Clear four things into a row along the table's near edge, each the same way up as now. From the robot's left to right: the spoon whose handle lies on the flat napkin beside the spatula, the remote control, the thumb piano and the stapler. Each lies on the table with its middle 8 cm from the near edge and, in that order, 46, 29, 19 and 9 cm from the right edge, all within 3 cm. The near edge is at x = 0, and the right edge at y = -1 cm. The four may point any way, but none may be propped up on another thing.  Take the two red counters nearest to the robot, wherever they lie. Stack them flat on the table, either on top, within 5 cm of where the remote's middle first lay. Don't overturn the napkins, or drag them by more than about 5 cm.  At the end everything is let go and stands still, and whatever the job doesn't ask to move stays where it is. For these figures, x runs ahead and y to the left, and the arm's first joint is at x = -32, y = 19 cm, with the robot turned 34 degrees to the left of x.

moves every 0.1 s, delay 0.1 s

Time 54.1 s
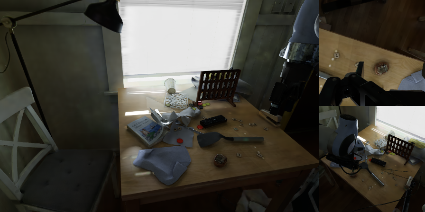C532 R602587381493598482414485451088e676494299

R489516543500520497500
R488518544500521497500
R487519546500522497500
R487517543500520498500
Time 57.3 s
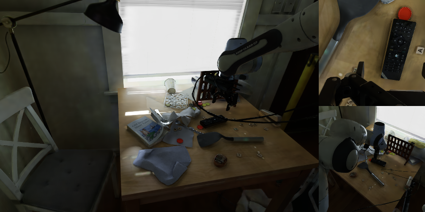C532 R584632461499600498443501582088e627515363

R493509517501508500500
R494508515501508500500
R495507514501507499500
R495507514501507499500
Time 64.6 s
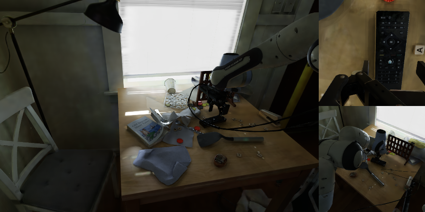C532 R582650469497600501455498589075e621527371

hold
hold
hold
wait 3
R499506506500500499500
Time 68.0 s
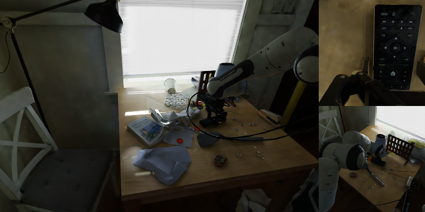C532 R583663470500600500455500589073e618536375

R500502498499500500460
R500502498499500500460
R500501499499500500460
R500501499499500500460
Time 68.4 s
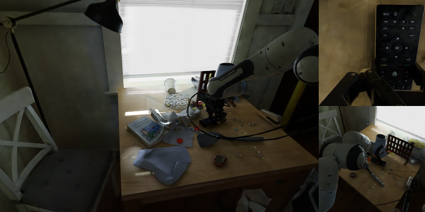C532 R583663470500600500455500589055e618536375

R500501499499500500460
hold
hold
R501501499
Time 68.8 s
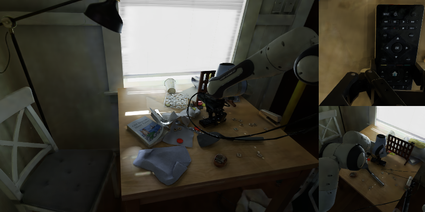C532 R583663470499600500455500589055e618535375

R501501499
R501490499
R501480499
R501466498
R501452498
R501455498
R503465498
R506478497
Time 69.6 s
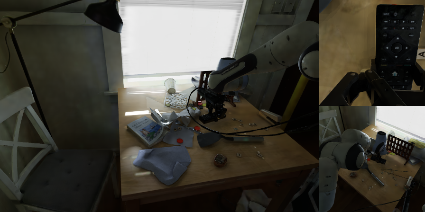C532 R581655471498600500455499589055e619532374

R508487496
R509491496
R508490497
R507490497
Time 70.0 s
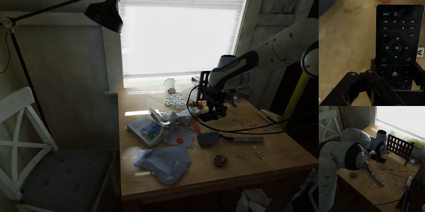C532 R581653471498600499455500589055e620531373

R504490497
R502493497
R500497497
hold
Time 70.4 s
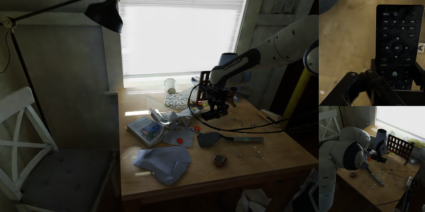C532 R583650470499600499454501589055e620529372

R500502500
R500503502
R500502503
R499501503
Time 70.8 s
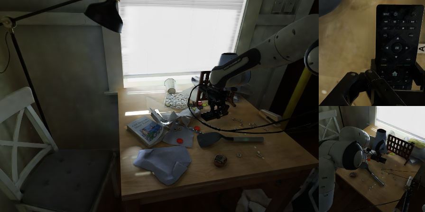C532 R583650469500600499454501589055e620529371

R499501503
R499501503
R499501503
R499501503
R501496497501492500490
R504490491501484500490
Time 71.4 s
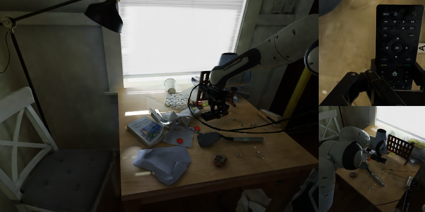C532 R583650469500600499454501589055e620528371

R509488478501478501490
R513486464500476502490
R513487460500478502490
R516489453500480503490
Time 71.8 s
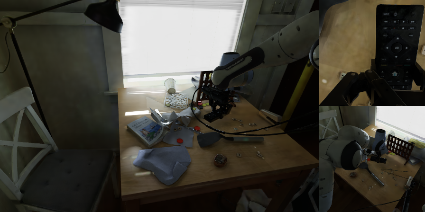C532 R586649466502600499440502580055e622525369

R517491449501481503490
R519493446501482503490
R514494456501486502490
R515493456501484502490
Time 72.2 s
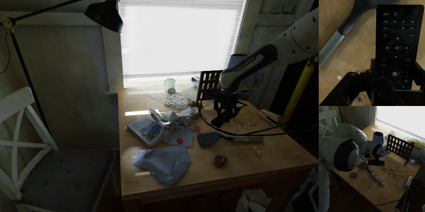C532 R591648455502600499428502570055e626516364

R515494455501481502490
R516495455501480502490
R517495451501479502490
R518494449501478503490
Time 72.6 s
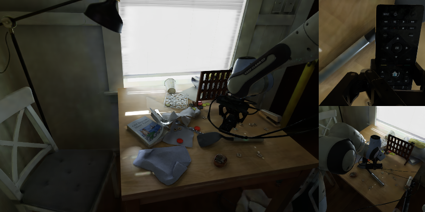C532 R596647444502600498419503558055e629510358

R517494451501479503490
R519494451502479503490
R520494450502479503490
R520495450502480502490
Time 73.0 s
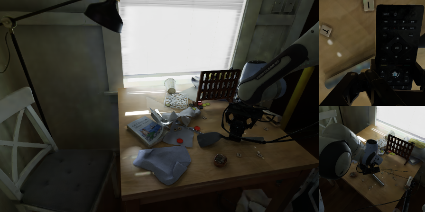C532 R601648431502600498409502542055e634504352

R521499450502478502490
R520502450502476503490
R517503459502479503490
R516509464502477503490
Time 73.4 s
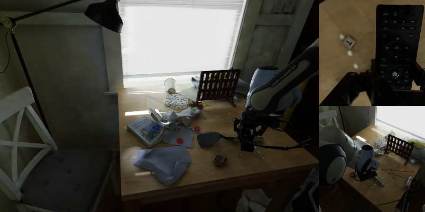C532 R606649418502600498403502524055e638500346

R514513470502477502490
R511512478502480502490
R508515485502482502490
R505516492502484502490
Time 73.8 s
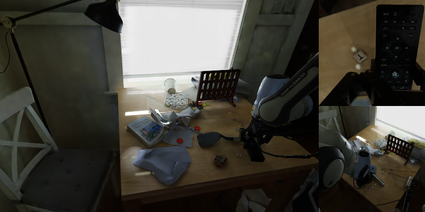C532 R610653409501600498400501505055e640499344

R504517496502486502490
R503518498501488501490
R502515500501491501490
R501513501501494501490
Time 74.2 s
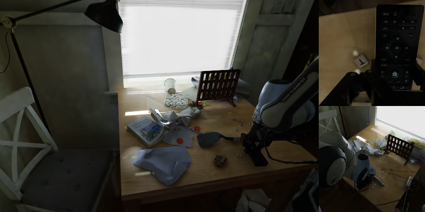C532 R611657406501600499400501494055e639499346

R500512503501496502490
R500512504501497502490
R500513504501497502490
R500514505501498502490
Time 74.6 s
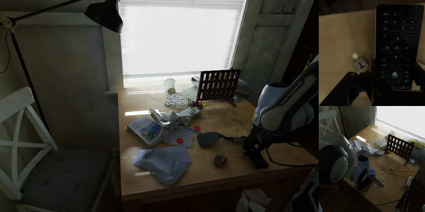C532 R611659406501600499400501491055e638501348

R499512505501498502490
R499509505501498502490
R498506505501498502490
R498504505502499502490
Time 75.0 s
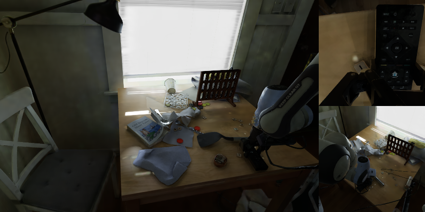C532 R612662406502600498400502490055e637502350

R498503505502499502490
R498503505
R499504503
R500503502
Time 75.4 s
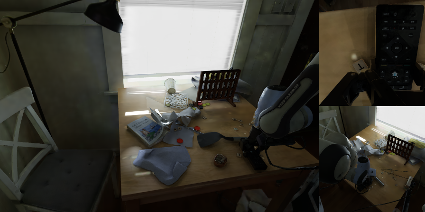C532 R611662407501600500401501490055e637502351

R500502501
R500500501500500500519
R500500501500500500519
R500500501500500500519
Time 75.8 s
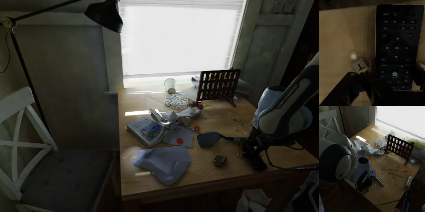C532 R611663407500600500401500489058e637503351

R500500500500500500512
hold
hold
hold
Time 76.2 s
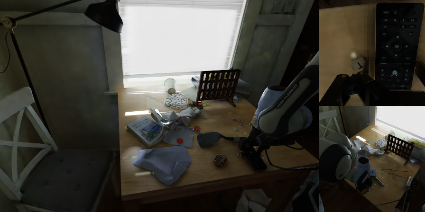C532 R611663407500600500401500489073e637503351

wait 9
R500489499
R500478499
R500466499500504500500
R500456497499508500500
R496454494498515499511
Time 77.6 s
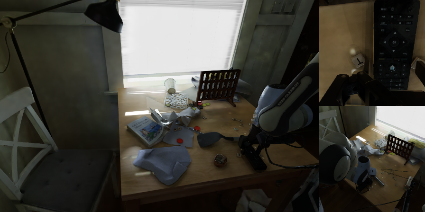C532 R610659408499600501400499490073e638501349

R491456490498520499511
R482463487499524499508
R476469485499525498500
R469477484499525498500
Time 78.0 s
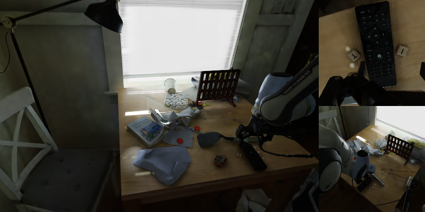C532 R606649408498600501400497509084e642497341

R464482484498525497500
R471487488498519497500
R468491490498517497500
R466494491499516497500
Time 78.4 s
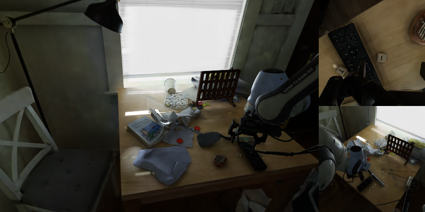C532 R595645404497600501405497531084e641496337

R465496491499516497500
R472499493499512497500
R476501495498512496500
R480502496498512496500
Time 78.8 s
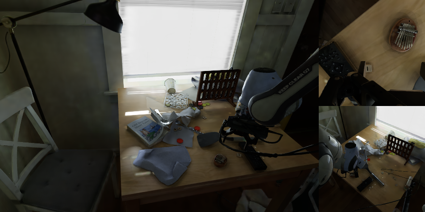C532 R584643401496600501410496543084e638496337

R482502497498512496500
R483502497499511496500
R486502497499510496500
R489501498499508496500
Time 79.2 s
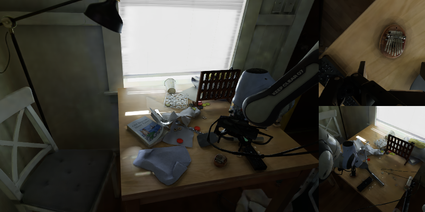C532 R579644400497600501415497552084e635497337

R492502498499509496500
R493503499499511497500
R494504499499513497500
R493504499499514497500
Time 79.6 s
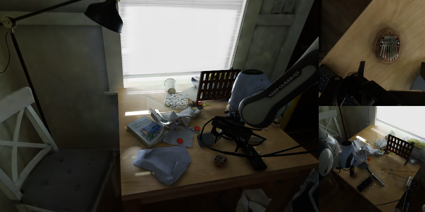C532 R576645399497600501419497559084e633498338

R494503499499510497500
R496502500499507497500
R498500500499504497500
R500499501499503497500
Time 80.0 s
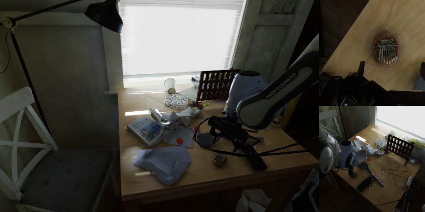C532 R574646399497600500425498566084e632499339

R501499500499503497500
R501499500499502497500
hold
R501499501
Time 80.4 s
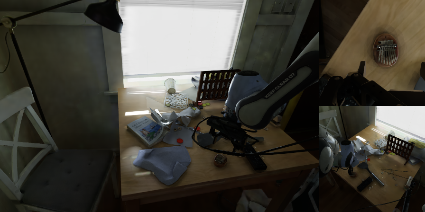C532 R574646398498600499426499567084e632499339

R502500502
R502500501
hold
hold
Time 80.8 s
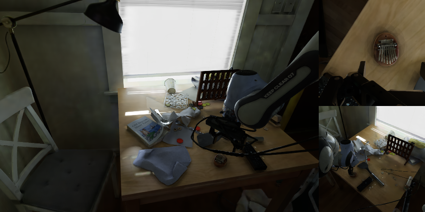C532 R574646399500600499426500567084e631499339

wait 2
R498511500500498500500
R496523500500496500500
R495535501500496501500
R493544503501495502500
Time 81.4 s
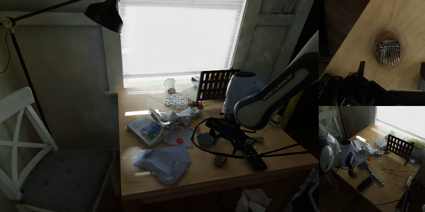C532 R574648398501600499426502567084e629500340

R494545502501496502500
R496542499501497503500
R496529500501498503500
R495516501501498504500
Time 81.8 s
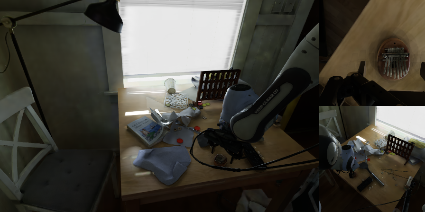C532 R575660398503600499424503565084e623505345

R494506502501498504500
R493500502501498504500
R493499502500499504500
R494499501500499504500
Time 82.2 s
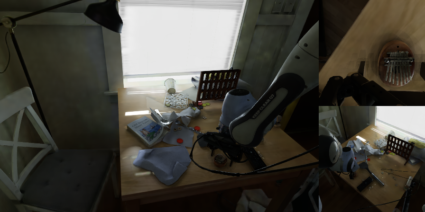C532 R575663398503600500424503565084e621507347

R495499501500499503500
R498500501
R500500501500500501460
R501501500500500501460
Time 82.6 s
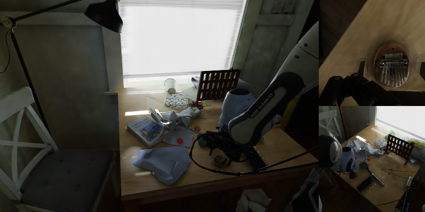C532 R573663398500600500423500564083e621507347

R502501499500500500460
R502501499500500500460
R501501498500500500460
R501500498500500500460
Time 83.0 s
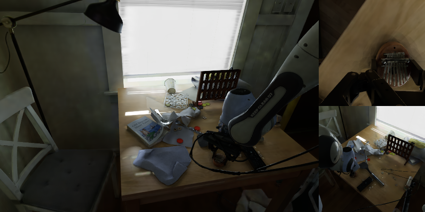C532 R573663398500600500423500564053e621507347

R501500498500500500460
R501500498500500500460
R501500498500500500460
hold
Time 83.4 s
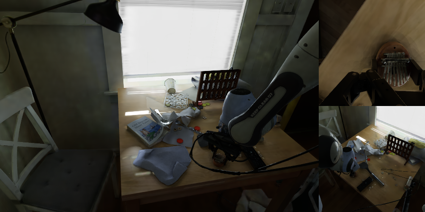C532 R573663398500600500423500564052e621507347

hold
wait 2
R501489498
R501479498
R501465499
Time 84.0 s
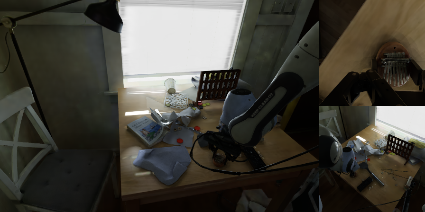C532 R573663398499600500423500564052e622507347

R500452500
R501457500
R503467500
R505479499
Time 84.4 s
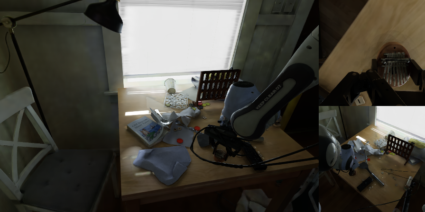C532 R572655398498600500423498564052e626503343

R506488500
R504493501
R501496502
R500498501
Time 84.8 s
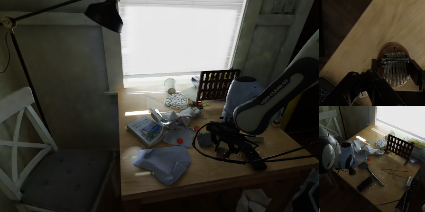C532 R574651398499600499423500563052e628501341

hold
R498500501
R498500501
R498500502
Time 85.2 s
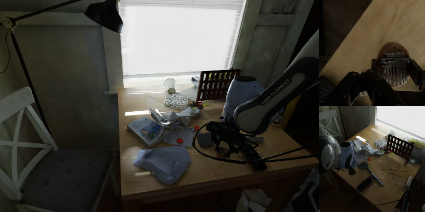C532 R574650398500600500423500564052e628501340

R499500502
R499500502
R499500502
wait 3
R507494502500495500490
R515486503500489500490
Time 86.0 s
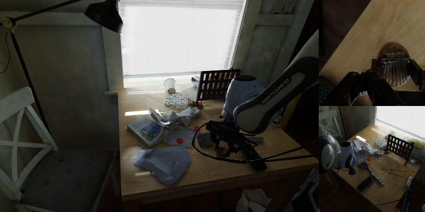C532 R574650398500600500423500564052e629500340

R528484505500486500490
R541483507500485501490
R548485506500486501490
R553489504500487501490
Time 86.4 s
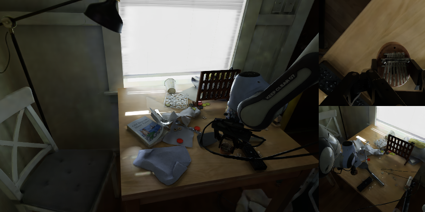C532 R580647401500600500417500556052e632499339

R553493503500487501490
R553495502500487501490
R538496500500490501490
R537497501500490501490
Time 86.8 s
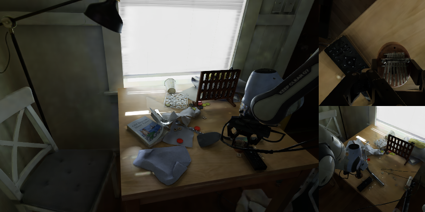C532 R594645404501600499412501547052e639496338

R539498502501488502490
R545498504501487502490
R536498503501490502490
R537498504502489502490
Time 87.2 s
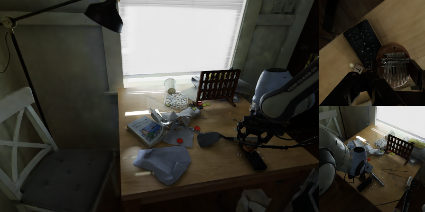C532 R606645405502600498408502540052e643495337

R538498505502488502490
R544499506502487502490
R535499505503490502490
R537502506503489502490
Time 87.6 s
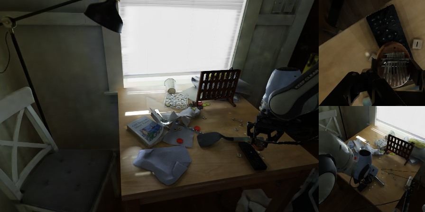C532 R617645407502600497405502532052e647494337

R538504506503488502490
R543507507503486502490
R533506506503489502490
R531514506503488502490
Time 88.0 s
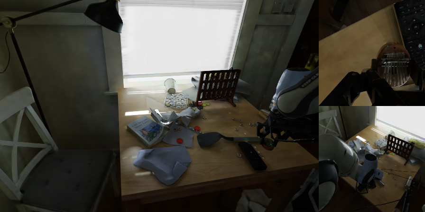C532 R628646409502600497403502523052e649494337

R528522506503486502490
R528528506503485502490
R524527506502488502490
R518528505502490501490
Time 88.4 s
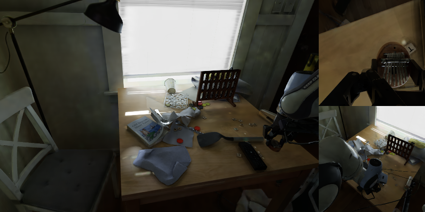C532 R636649410501600498401501511052e650495340

R510527505503491501490
R504525506503492501490
R502524506503493501490
R502519506503495501490
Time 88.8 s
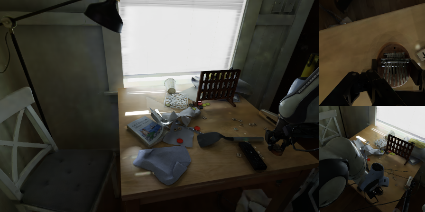C532 R639655410500600498400500503052e648497345

R503517507503496501490
R503515507503498500490
R503515507503498500490
R502516506503499501490
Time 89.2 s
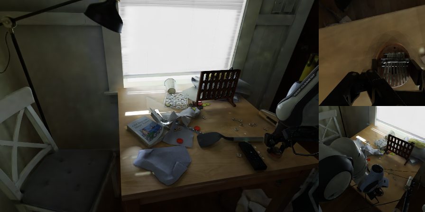C532 R640659410500600498400500501052e646499349

R501516506503499501490
R502513506
R503510506
R503507506503498500490
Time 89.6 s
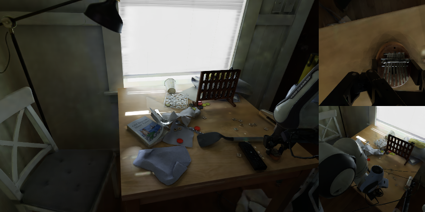C532 R639661410500600498400500501052e645501351

R502506506503498501490
R502505504
R502504503
R501502502
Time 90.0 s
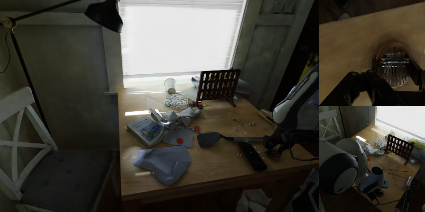C532 R640663411500600500400500500052e645502353

hold
R500501500500500499519
R500501500500500499519
R500501500500500499519
